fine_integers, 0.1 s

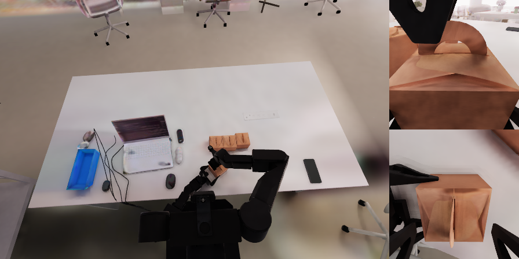R 354 -134 124, 1 1 -100, 54 -84 0, 84. L 323 -110 43, 55 -83 -11, -83 -56 0, 94. Camera 11 21 1311, 45 -1 -89, -6 -100 -2
35358,-13353,12423,-30109,-8774,-207,8432,32334,-10953,4259,17288,-9234,15569,9411

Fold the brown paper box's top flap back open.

35340,-13383,11943,-30099,-8778,-283,8675,32340,-10978,4274,17288,-9231,15573,8917
